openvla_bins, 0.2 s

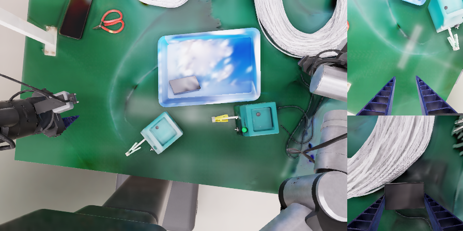R 455 -152 805, 30 -37 88, 82 57 -4, 71. L -288 -17 723, 41 -16 90, 35 94 1, 41. Camera 868, -7 3 -100

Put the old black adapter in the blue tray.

126 129 101 127 128 119 73 128 128 128 128 128 128 103
